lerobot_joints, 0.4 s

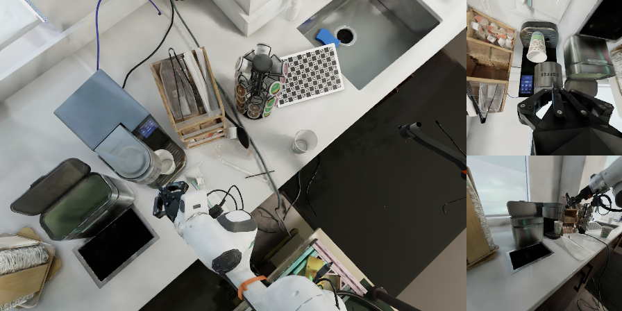R joints 11 -14 -15 -145 -52 188 42, 596 56 303, 81 9 -59, -12 99 0, 0. Camera 395 -52 1188, 14 -13 -98, -66 -75 1
{"j1.pos": 10.8, "j2.pos": -13.9, "j3.pos": -15.1, "j4.pos": -144.8, "j5.pos": -51.5, "j6.pos": 188.3, "j7.pos": 41.6, "grip.pos": 0}

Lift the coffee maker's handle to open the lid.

{"j1.pos": 11.1, "j2.pos": -12.1, "j3.pos": -16.1, "j4.pos": -143.2, "j5.pos": -51.6, "j6.pos": 189.7, "j7.pos": 41.4, "grip.pos": 0}
